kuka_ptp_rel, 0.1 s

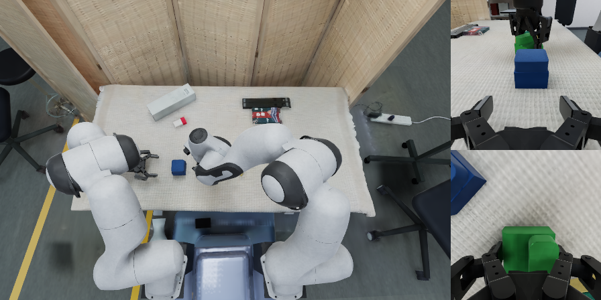R joints 5 30 32 -127 -32 148 -31, 418 89 22, -1 -1 -100, 74 -68 1, 59. L joints 11 41 26 -121 -63 86 125, 413 325 38, 4 -93 -36, -100 -4 -1, 85. Camera 36 4 1104, 40 -1 -92, 0 -100 1

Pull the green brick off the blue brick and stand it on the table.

R: GRIP(19.5)
L: PTP_REL {A1 -0.01, A2 0.06, A3 0.03, A4 0.12, A5 0.05, A6 -0.04, A7 -0.06}
L: GRIP(84.5)
